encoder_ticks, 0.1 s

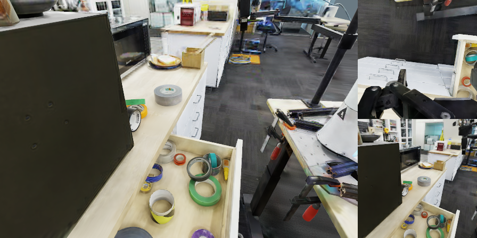R joints -14 -21 -11 -133 -13 105 -14, 347 -212 349, -19 -8 -98, 10 99 -10, 83. Camera 498 487 454, 8 -80 -59, -100 -10 0
1893,1807,1918,533,1894,3239,1892,83

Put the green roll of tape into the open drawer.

1884,1988,1940,691,1982,3274,1843,83
